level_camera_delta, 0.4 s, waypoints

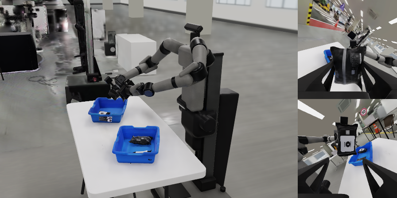R -179 617 1844, 36 -19 -91, -68 62 -40, 89. L -174 565 1751, -63 9 77, 59 -58 55, 64. Camera 854, 0 34 94, 100 0 0

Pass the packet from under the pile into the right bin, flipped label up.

R515492487493496492501 L494486528510505509494
